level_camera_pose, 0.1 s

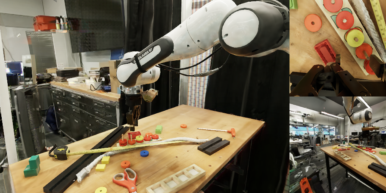R -60 325 770, -1 100 2, -23 2 -97, 50. Camera 407, -1 22 97, 100 3 0
R485581443499600502477502403050

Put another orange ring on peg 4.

R491579447500600500454500411050
